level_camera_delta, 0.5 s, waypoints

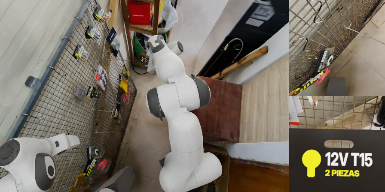R 5 929 565, -67 74 10, 14 -1 99, 41. L -382 718 -20, 0 100 -2, 89 0 45, 78. Camera 1219, -2 95 32, 100 2 0

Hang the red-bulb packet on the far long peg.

R479479480493502464497
